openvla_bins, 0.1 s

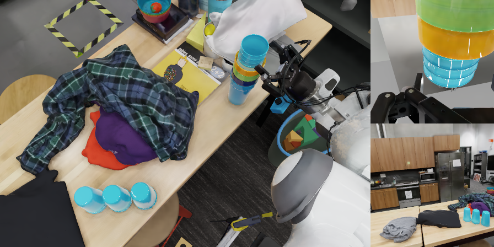R 209 -187 764, -77 -60 -20, -52 79 -33, 88. Camera 909, 0 -39 -92

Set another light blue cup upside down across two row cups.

126 126 127 128 128 128 254
